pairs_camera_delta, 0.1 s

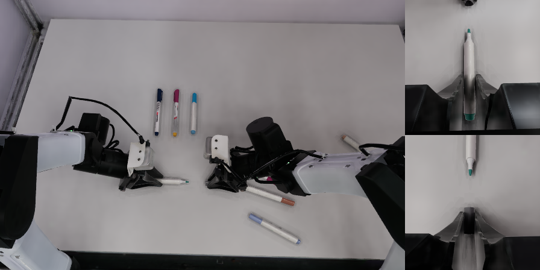R 23 110 800, -87 22 44, 3 -86 50, 11. L -107 104 804, 90 24 36, -5 88 -47, 12. Camera 780, 0 -46 -89

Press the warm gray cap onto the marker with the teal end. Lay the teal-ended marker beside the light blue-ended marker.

R: position x=-9 y=-3 z=-5 rotation rx=+2.6 ry=-2.0 rz=+1.5 grip=-11 | L: position x=-1 y=+2 z=+1 rotation rx=-0.7 ry=-0.7 rz=+0.3 grip=-12
